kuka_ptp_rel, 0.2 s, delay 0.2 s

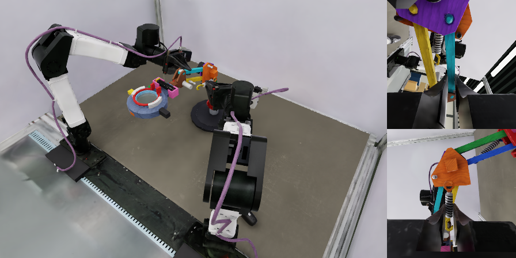R joints 25 81 44 31 -23 92, 344 -32 263, 65 75 -11, -14 -3 -99, 12. L joints -15 91 59 20 65 -101, 322 43 298, 16 -98 -8, 37 -2 93, 11. Camera -230 -399 776, 54 42 -73, 60 -80 -1

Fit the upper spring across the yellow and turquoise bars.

R: PTP_REL {A1 0.06, A2 -0.20, A3 0.15, A4 -0.57, A5 0.08, A6 0.01}
R: GRIP(0.0)
L: PTP_REL {A1 -0.06, A2 -0.18, A3 -0.24, A4 0.29, A5 -0.41, A6 0.01}
L: GRIP(0.0)
